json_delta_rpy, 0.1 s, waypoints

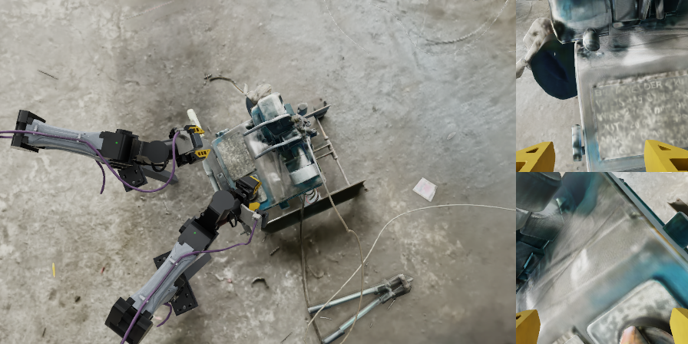R 375 -80 918, 82 9 -57, -38 -67 -65, 74. L 293 124 951, 88 -6 -47, -11 -99 -6, 48. Camera 356 -130 1962, 5 11 -99, 91 -41 0

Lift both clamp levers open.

{"right": {"position": {"x": 15.1, "y": -2.1, "z": 32.0}, "rotation": {"roll": 9.0, "pitch": -9.1, "yaw": -3.1}, "grip": 0.87}, "left": {"position": {"x": 27.9, "y": -17.1, "z": 25.0}, "rotation": {"roll": -4.0, "pitch": -15.3, "yaw": 4.8}, "grip": 0.50}}
